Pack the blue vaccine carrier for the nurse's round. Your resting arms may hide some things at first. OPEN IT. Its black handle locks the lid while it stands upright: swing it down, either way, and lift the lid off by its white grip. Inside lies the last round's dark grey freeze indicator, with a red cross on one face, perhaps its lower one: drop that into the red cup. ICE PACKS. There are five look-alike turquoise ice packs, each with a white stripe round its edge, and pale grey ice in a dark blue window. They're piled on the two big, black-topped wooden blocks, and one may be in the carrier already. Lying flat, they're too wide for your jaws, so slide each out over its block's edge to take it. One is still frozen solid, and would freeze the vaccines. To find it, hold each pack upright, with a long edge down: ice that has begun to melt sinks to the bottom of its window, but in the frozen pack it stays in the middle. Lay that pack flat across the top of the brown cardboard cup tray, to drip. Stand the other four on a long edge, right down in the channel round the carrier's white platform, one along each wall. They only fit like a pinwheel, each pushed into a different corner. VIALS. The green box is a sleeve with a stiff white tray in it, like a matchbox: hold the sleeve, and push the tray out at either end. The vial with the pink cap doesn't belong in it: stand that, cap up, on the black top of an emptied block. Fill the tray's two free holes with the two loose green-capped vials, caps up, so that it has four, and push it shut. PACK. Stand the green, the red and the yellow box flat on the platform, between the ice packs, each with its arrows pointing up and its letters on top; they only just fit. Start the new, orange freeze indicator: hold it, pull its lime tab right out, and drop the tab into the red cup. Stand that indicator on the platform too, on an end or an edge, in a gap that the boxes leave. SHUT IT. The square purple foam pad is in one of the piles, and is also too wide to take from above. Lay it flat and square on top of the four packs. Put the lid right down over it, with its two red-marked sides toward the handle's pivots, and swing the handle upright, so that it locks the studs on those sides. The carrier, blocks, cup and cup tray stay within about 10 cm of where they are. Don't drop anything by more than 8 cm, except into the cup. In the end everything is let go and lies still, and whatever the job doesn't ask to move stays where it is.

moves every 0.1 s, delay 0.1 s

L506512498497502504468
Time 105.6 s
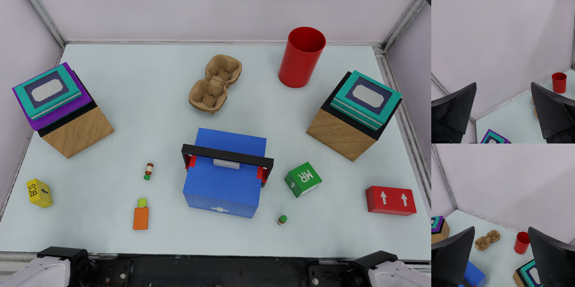C563 R551529317461487591592494539088 L442519312543473586588531465088

L513524496495505508468
L526546495489510514477
L536562494486514519500
L543573496483517522500
L544579501482517524500
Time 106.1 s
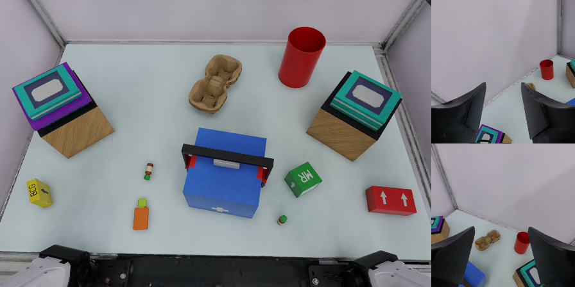C563 R551529317461487591592494539088 L452531310557488581579536450056

L542580503482516525500
L542579502482516525500
L542578500483517524500
L543578499483518524500
L542577497484519523500
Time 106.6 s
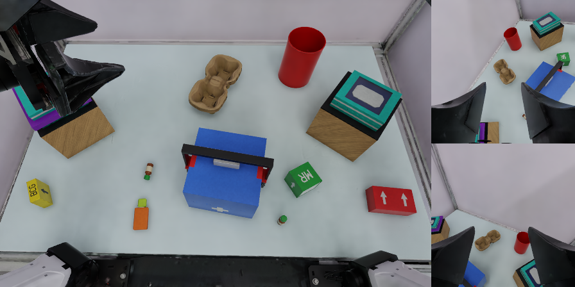C563 R551529317461487591592494539088 L472561308575525561550538422056

L542575496484519523500
L543570496485520522500
L544565496486521521500
L544566496486521520500
L544567493485522520500
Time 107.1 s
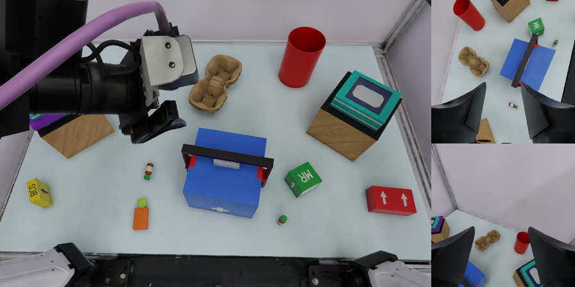C563 R551529317461487591592494539088 L489589308575558532520527406056

L544565491484523519500
L544563491484523518500
L539552492486520514500
L533543492488518512500
L522527492491513507500
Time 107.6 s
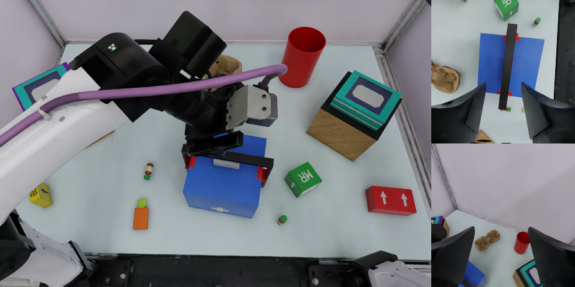C563 R551529317461487591592494539088 L506618307560580501492507401056

L515516494494509504500
L507505493496506501500
L503497494498504499500
L503494494499504498500
L503494494499504498500
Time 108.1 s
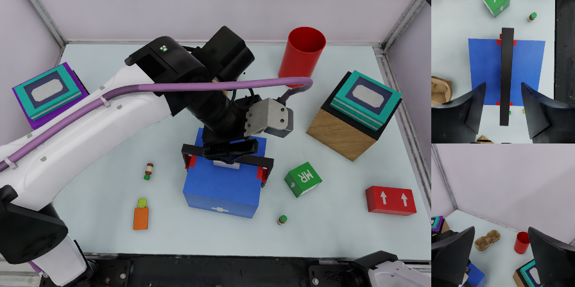C563 R551529317461487591592494539088 L510626307554584492485500401056

L503494494499504498500
L503494494499504498500
L503495494498503498500
L501497495
L500499497
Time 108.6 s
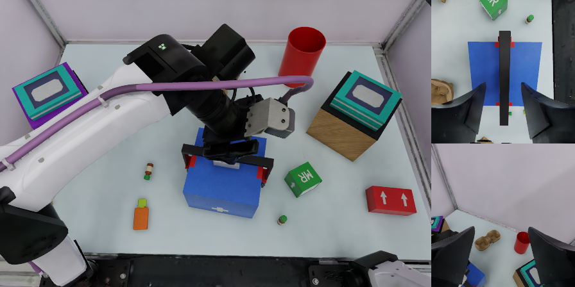C563 R551529317461487591592494539088 L511624306555583491483500401056

hold
hold
hold
L500501502
hold
hold
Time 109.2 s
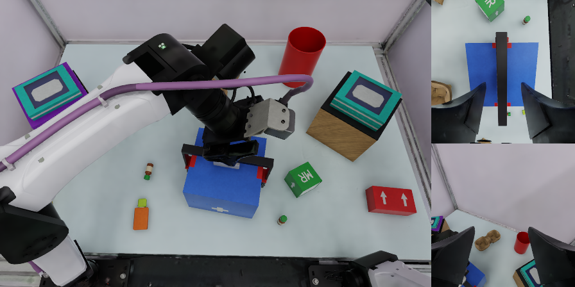C563 R551529317461487591592494539088 L511624305555583489482499402056

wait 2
L503504502502500499500
L507509504503500497500
L507517504502500498500
L506525504
L504522502501500500500
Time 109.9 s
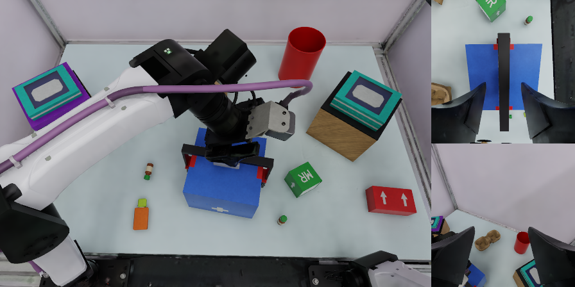C563 R551529317461487591592494539088 L512628306555583489482499402056

L502520500500500500500
L501511500
L500507500
L500503500
L500503500
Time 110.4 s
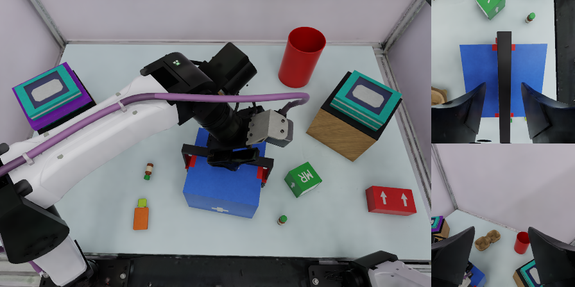C563 R551529317461487591592494539088 L513633306554583488482498402056

L500503499
L499503499
L499502499
hold
L500497500
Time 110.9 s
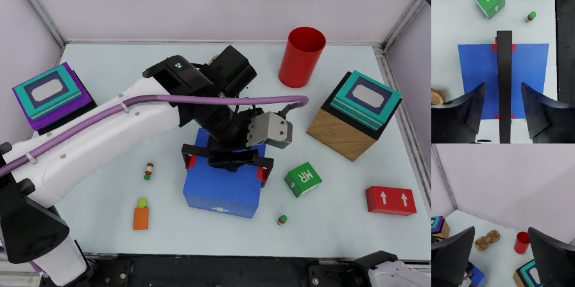C563 R551529317461487591592494539088 L513635306554583488482498402056

L500496500
L499496499
L499496499
L499496499
L499497499
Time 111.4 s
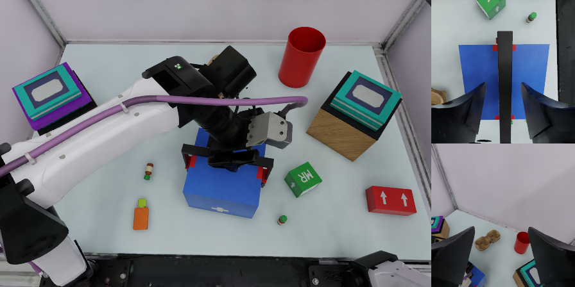C563 R551529317461487591592494539088 L513634306555583488482498402056

hold
hold
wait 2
L500501500500500501494
L500500500500500501494
L500501500500500501487
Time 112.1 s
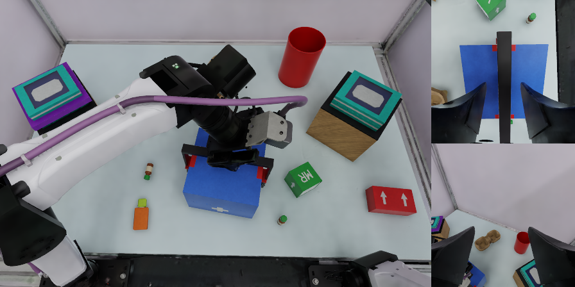C563 R551529317461487591592494539088 L513633306555583489481499402053

L499501501500499501487
L499500501500499501487
L499500501500499501487
L499500501500499500487
L500500501500499500487
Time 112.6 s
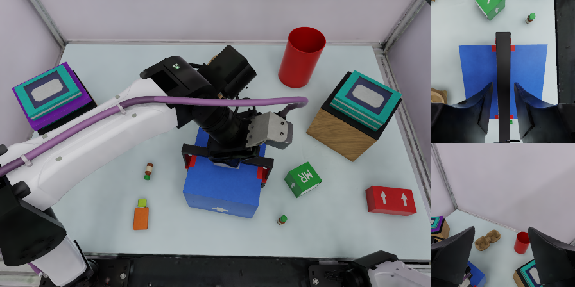C563 R551529317461487591592494539088 L513633306555583488481499402031

L500500501500499500487
L500500501500500500487
L500500502500500500489
L500500502501500500494
L500500501501500500494
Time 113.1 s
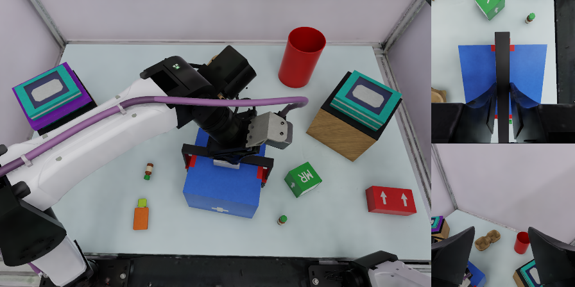C563 R551529317461487591592494539088 L513634305555583488482498402020

L501500501501500500494
L500500501501500500504
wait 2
L502497501510498497500
L505494501520496494500
L503495491530495492500
L502495485537494491500
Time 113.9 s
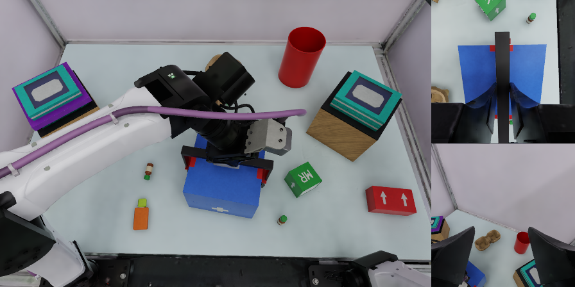C563 R551529317461487591592494539088 L512634303556582495481507402020

L501498483540493490500
L500499483540492489500
L500501484540492488500
L500502485539493488500
L500507485537493489500
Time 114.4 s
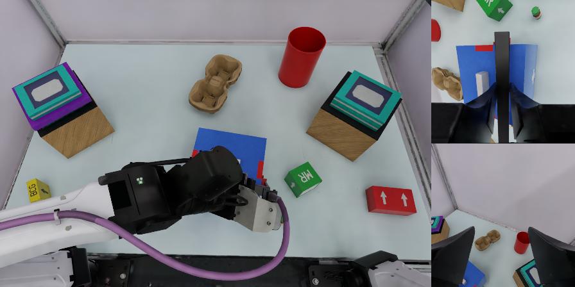C563 R551529317461487591592494539088 L510638289563572530484550415020

L500512485535493489500
L501515485531494489500
L502517485528494488500
L502519487525495488500
L503522487523495488500
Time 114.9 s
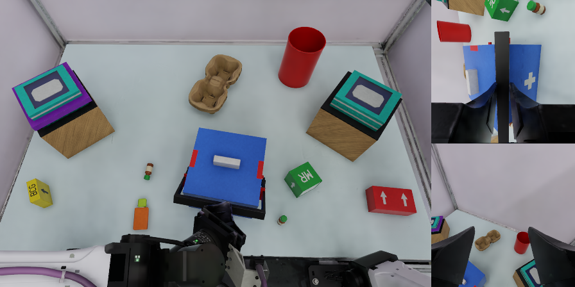C563 R551529317461487591592494539088 L508646280567550555489580441020

L502528489521496489500
L501533490518497490500
L500535492513499494500
L499534495508501498500
L499521499504501499500
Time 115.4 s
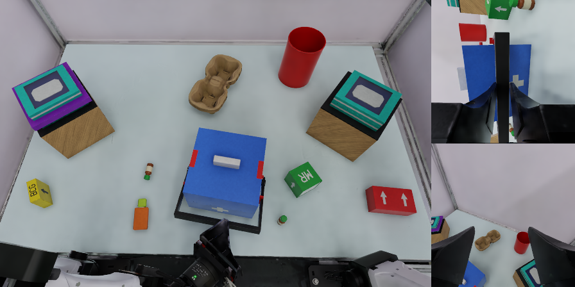C563 R551529317461487591592494539088 L507659274568530567493593465021

L499512500
L499508501
L499507501
L500507501
L500507501
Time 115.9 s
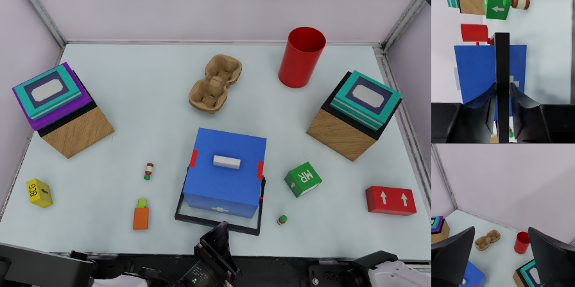C563 R551529317461487591592494539088 L507662274569527567494595468021

L499507501
L500506501
L499505501
L499505501
L499505501
